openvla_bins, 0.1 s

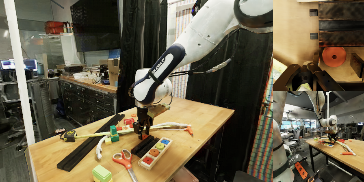R 39 231 730, 2 97 25, -67 20 -71, 50. Camera 423, -3 -97 -25

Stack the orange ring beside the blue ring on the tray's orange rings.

127 128 128 128 128 129 143
